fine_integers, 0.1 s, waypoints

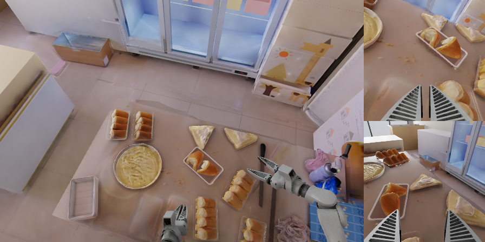R 447 -330 190, 61 61 -50, 71 -71 0, 80. L 251 31 108, 70 -25 -67, -3 -95 32, 12. Camera 72 35 1294, 49 1 -87, 1 -100 0
44696,-33047,19024,-22490,-9287,-12997,7959,25094,3117,10826,26131,1396,10781,1245

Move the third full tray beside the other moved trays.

44682,-33088,18989,-22489,-9198,-13062,8084,21259,375,10010,26129,1216,10836,1402
